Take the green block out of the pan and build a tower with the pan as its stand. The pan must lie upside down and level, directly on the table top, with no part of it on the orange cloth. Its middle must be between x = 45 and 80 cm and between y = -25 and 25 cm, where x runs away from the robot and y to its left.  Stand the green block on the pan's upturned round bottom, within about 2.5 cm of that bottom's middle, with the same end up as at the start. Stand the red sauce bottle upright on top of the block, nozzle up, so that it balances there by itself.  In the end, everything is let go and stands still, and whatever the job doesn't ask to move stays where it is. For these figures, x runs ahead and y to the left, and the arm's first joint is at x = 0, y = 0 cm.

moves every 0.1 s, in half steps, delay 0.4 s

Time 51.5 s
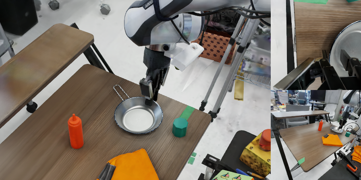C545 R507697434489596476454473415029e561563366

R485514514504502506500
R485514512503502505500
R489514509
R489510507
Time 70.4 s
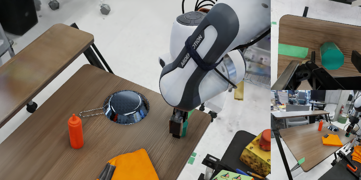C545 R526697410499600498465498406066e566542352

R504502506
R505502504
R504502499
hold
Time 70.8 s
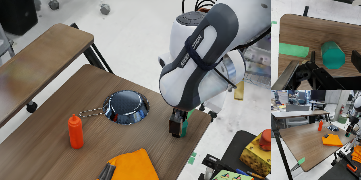C545 R526697411499600499465499406066e565542353

hold
hold
hold
hold
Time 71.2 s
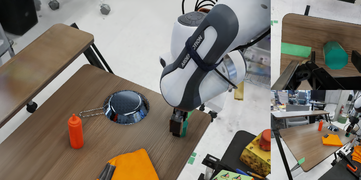C545 R526698412499600500465500406066e565542353

hold
hold
hold
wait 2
R500496500
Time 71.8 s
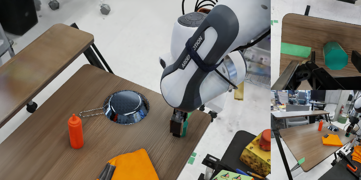C545 R526698411499600500466500406066e565543353

R500496500
R500496500
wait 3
R500496500500500500460
R500498500500500500460
R501498498498500499460
R501500498498500499460
R501500498498500499460
R501500496498500499463
R501500498498500499463
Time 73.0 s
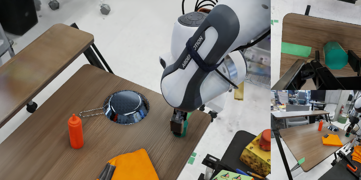C545 R526698412499600500466500406049e565542353

R501500498498500499463
hold
hold
hold
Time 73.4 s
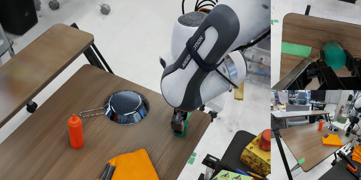C545 R526698412499600500466500406037e565542353

hold
R500482500
R499462502
R481428513
R463400523
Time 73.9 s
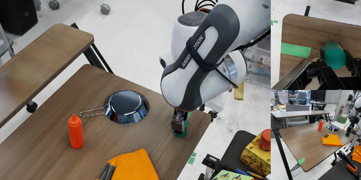C545 R526698411499600500466500406037e566542352

R418414550
R379438575
R350472593
R335502600
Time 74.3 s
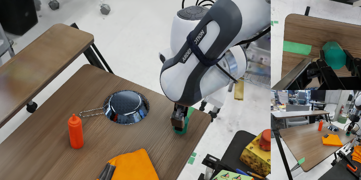C545 R526693412500600499466499406037e566540351

R345528597
R357542593
R392562575
R419572559
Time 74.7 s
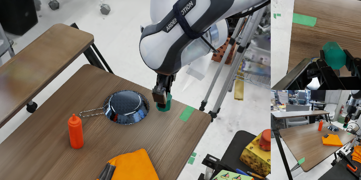C545 R512679420499600500467499406037e566539349

R447574539
R464570526
R473556518
R477546513
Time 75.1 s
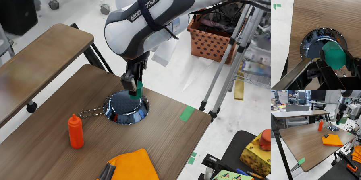C545 R495681431499600499467499406037e558549354

R477532511
R479524512
R480520510
R480518510
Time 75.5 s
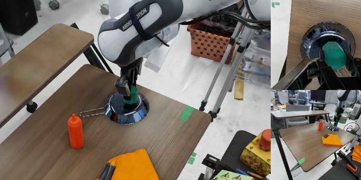C545 R492688433499600498467498406037e555557358

R480518508
R480518508
R483518507
R487514506
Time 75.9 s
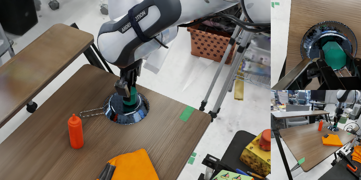C545 R492690434499600498467498406037e554558359

R493510508
R498506506
R503506503
R504506501
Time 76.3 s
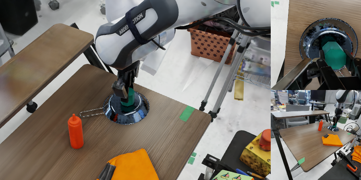C545 R490691434499600499466498406037e553560359

R504506499
R504504499
R505504497
R503504497
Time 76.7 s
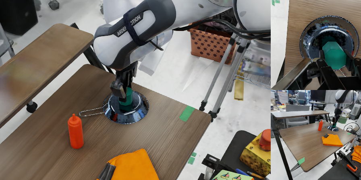C545 R489691435499600499466499406037e553561359

R503504497500500500529
R503504497500500500529
R503504497500500500529
R501500496500500500521
R499492497500500500512
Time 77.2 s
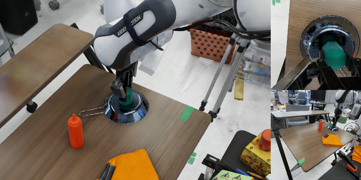C545 R489691435499600500466500406037e552561359

R499486497
R499484497
R501486498
R501486498
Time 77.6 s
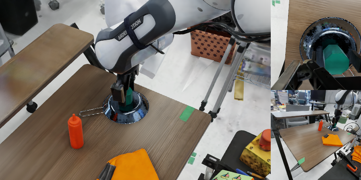C545 R490694435499600500466500406064e552562360

R503492497
R504496495
R506500494
R507502492
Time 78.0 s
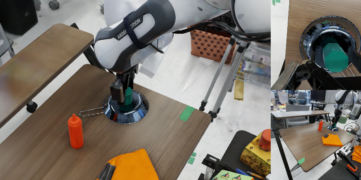C545 R489693435499600500466500406066e552561359

R507482492
R504462493
R492422485497500501500
R483390475496500501500
R448388440493500502500
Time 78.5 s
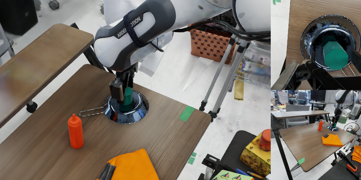C545 R489692435499600500466500406066e552561359

R418398407490500503500
R391430379490500505500
R379456364490500505500
R383476372490500505500
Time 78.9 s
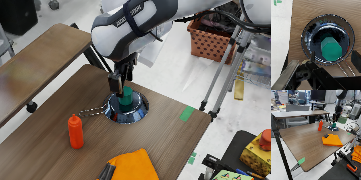C545 R488682434499600500466500406066e553556356

R392484383490502505500
R421500416492502506500
R441514444494502504500
R466514476494502504500
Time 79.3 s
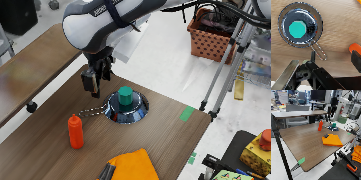C545 R474670421499600497467497406066e552550350

R479514493494502504500
R484512503494502504500
R486512504494502504500
R485510506494502504500
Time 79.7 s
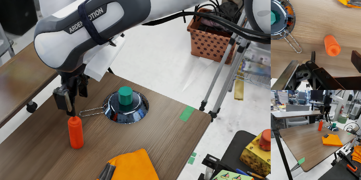C545 R461669404499600495467495406066e548549345

R485508506496502505500
R487506508
R488504504
R490500503
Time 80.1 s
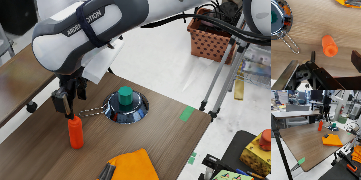C545 R460670403498600494467494406066e547550344

R494500500
hold
hold
hold
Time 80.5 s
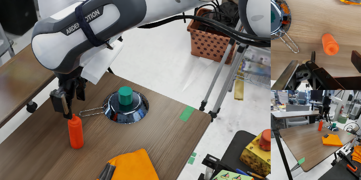C545 R459671404497600493465492407066e547551345

hold
hold
hold
R503514499
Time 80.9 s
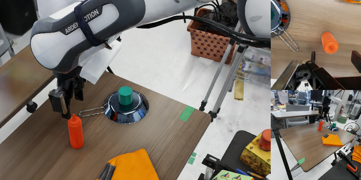C545 R458671404496600493466492406066e546552346

R501528496
R499548496499500497500
R497564495
R495564496
R492560499
R489546501
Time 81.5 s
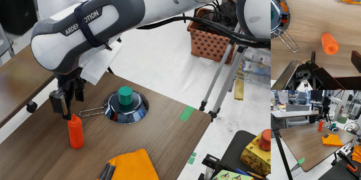C545 R458672403497600492466492406066e546552346

R489536502
R489526502
R490520503
R490512503
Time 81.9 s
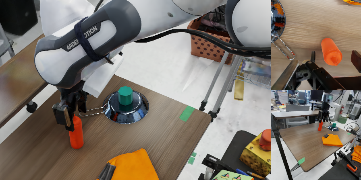C545 R459682402498600491466491406066e544556348

R492508504
R492504504
R492502504
R492502504
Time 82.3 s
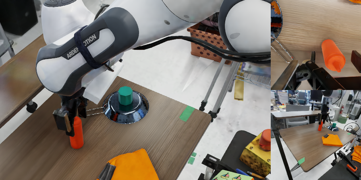C545 R459686402498600491466490406066e543559349

R492502504
R495504503
R497504503
R499502504
R503500505
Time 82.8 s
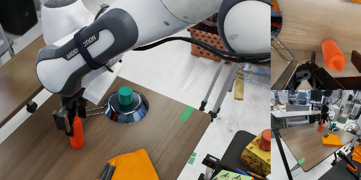C545 R458686402497600491466490406066e543559349

R503500505
R503500503
hold
hold
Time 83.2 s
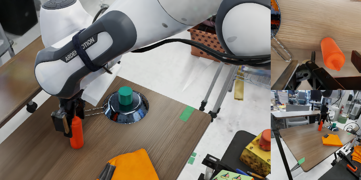C545 R457686402497600491467491406066e542559349

hold
R502500501501500498460
R502500501501500498460
R502500501501500498460
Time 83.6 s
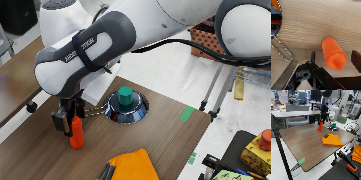C545 R457686402497600492467492406066e542560348

R502500501500502500460
R500500500500502500460
R501500498500502500465
R503500499500502500467
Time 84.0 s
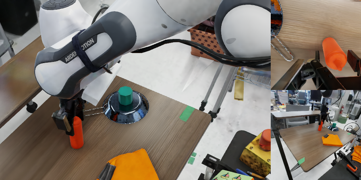C545 R458686402497600492467492406048e542560348

R503500499500500500467
R503500499500500500467
hold
hold
